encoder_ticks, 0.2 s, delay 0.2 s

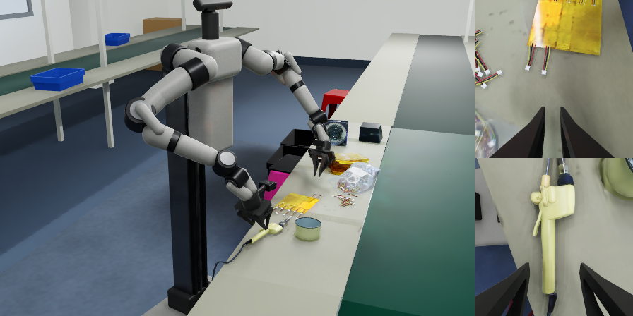R joints 6 71 -24 -124 -7 19 -52, 372 -207 58, 4 40 -92, 100 -7 1, 49. L joints 23 87 -11 -106 22 -22 -44, 326 286 59, 15 -69 -71, -98 -21 0, 15. Torso joints 708. Base. Camera 1158 -1452 818, -54 77 -34, 82 57 0
2118,2858,1780,640,1965,2266,1462,49,2313,3042,1923,840,2294,1795,1551,15,708,0,0,2048

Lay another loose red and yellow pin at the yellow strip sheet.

2120,2856,1778,642,1963,2263,1459,50,2314,3042,1923,840,2296,1794,1551,14,708,0,0,2048
